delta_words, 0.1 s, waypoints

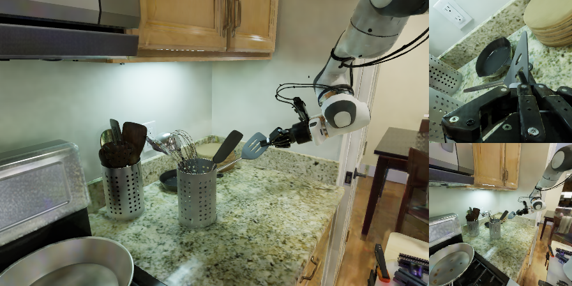R 186 311 932, -87 40 29, 50 62 61, 3. Camera 493, 0 32 95, 100 -1 0

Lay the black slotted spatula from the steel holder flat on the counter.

R right 1 down 47 near 5 tipnear 7 cw 5 tipleft 4 close 3
